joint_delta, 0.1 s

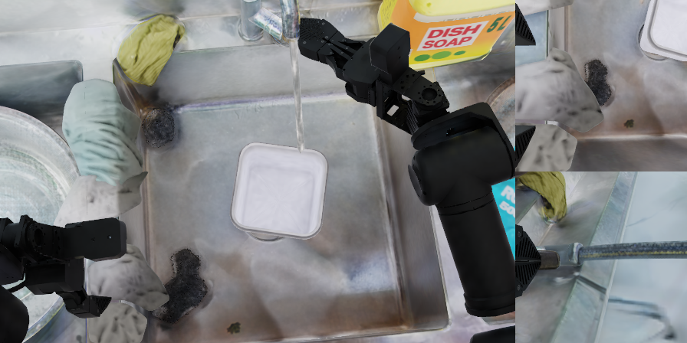R joints -18 -23 9 -99 -18 31 32, 635 -124 364, 72 63 -29, 66 -75 0, 0. L joints -37 73 -51 -146 -1 67 -71, 293 215 289, 1 -18 -98, -100 0 -1, 80. Camera 155 -10 1229, 28 -3 -96, -10 -100 0

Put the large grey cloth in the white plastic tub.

L530498491521500476534485
